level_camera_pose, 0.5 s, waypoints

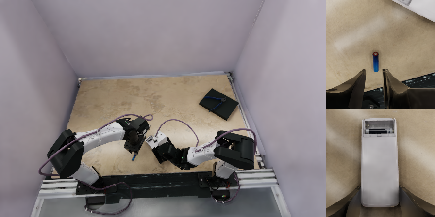R -30 926 346, -54 60 60, 74 0 67, 54. L -170 895 331, 4 100 8, 92 0 -40, 29. Camera 945, -1 83 56, 100 2 0
R492732337446560560574500567054 L457724333504600508592500460029

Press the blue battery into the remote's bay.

R493733336447562558574499568014 L457725332503600508591500459029
